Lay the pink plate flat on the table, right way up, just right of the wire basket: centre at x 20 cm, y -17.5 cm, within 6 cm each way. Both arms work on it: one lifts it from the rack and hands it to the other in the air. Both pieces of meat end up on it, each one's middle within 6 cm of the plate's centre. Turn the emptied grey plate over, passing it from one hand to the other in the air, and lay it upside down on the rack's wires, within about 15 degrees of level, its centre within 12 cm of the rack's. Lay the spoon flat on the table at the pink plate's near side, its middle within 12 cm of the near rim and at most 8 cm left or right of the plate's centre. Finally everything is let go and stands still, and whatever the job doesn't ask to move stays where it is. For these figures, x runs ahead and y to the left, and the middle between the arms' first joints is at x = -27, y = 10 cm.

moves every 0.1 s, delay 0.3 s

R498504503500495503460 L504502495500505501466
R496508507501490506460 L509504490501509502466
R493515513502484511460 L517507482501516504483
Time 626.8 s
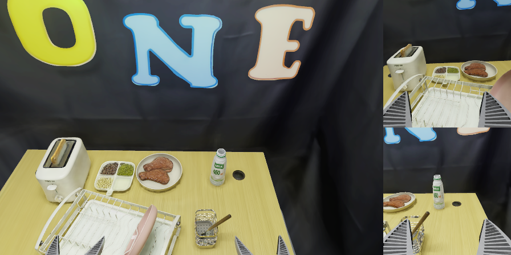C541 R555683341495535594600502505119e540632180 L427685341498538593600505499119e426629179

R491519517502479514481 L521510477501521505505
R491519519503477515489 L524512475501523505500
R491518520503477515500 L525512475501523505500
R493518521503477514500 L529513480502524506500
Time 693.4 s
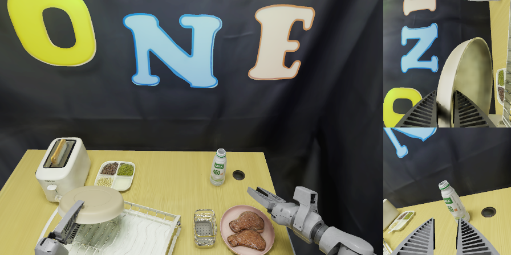C541 R562689387449533580583544534039e607650235 L421679364526490596502599510027e373630225

L501505502
hold
hold
hold
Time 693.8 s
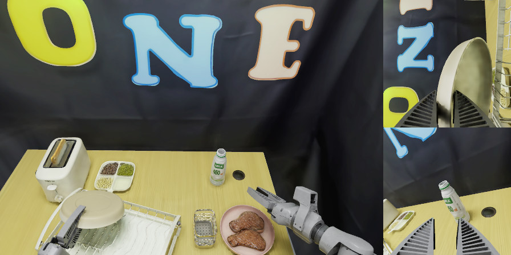C541 R562689387449533580583544534039e607650235 L421686364526490596501599510027e374634227

hold
hold
hold
hold
hold
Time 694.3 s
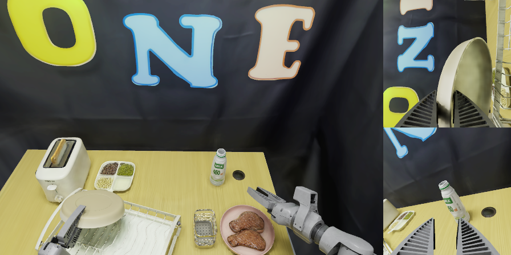C541 R562689387449533580583544534039e607650235 L421686364526489596501599511027e374634227

L500504497493500502540
L499508495486500504540
L500514493481500505540
L502519492478501505540
L503521492476501505540
L504524491475500506539
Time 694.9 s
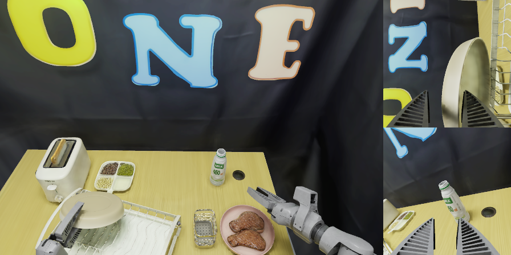C541 R562689387449533580583544534039e607650235 L420687365526501597497600499062e372627225

L504524493476500506522
L504522496478500505509
L503521495481500505500
L502519494482500504500
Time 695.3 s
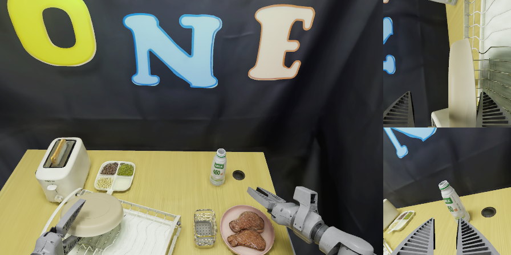C541 R562689387449533580583544534039e607650235 L420694363525534591489594468114e368614224

L500513491489500503500
L500506490495501501500
L497505486
L496504484
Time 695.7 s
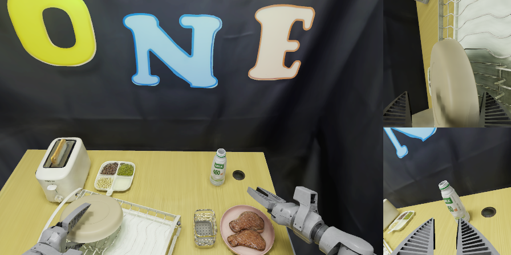C541 R562689387449533580583544534039e607650235 L420701361521558579483582445119e367609228

L496502484501500500500
L497500485504500499500
L496493478
L493487472
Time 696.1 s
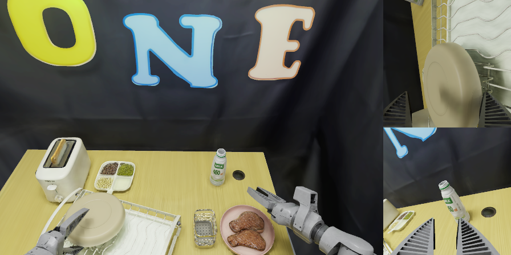C541 R562689387449533580583544534039e607650235 L419702357522559577482580443119e368607225

L493481471
L493479472
L495483477
L497489482
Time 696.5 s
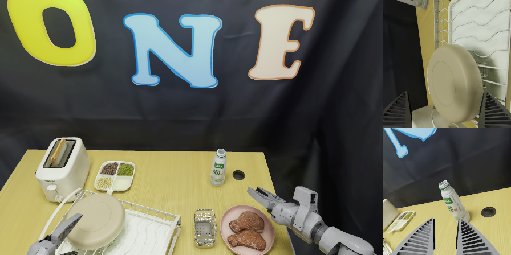C541 R562689387449533580583544534039e607650235 L417697349522556580483583447119e371603215

L499495490
L500500495
L500501498
L501501498
